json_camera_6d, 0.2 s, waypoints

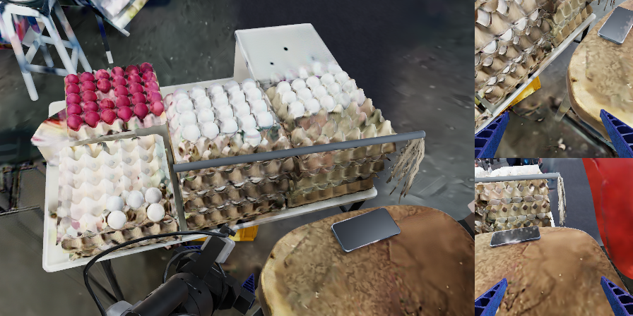R 521 311 658, -16 -59 79, 99 -6 15, 103. L -17 208 714, 40 -15 90, 83 47 -29, 103. Camera 953, 6 -59 -80
{"right": {"position": [0.521, 0.311, 0.658], "rotation": [0.042, -0.802, -0.596, 0.986, -0.062, 0.153], "gripper": 0.103}, "left": {"position": [-0.017, 0.208, 0.714], "rotation": [0.379, -0.869, -0.319, 0.832, 0.470, -0.293], "gripper": 0.103}}

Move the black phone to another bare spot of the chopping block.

{"right": {"position": [0.521, 0.311, 0.658], "rotation": [0.042, -0.802, -0.596, 0.986, -0.062, 0.153], "gripper": 0.103}, "left": {"position": [-0.005, 0.207, 0.719], "rotation": [0.391, -0.862, -0.324, 0.818, 0.486, -0.306], "gripper": 0.103}}
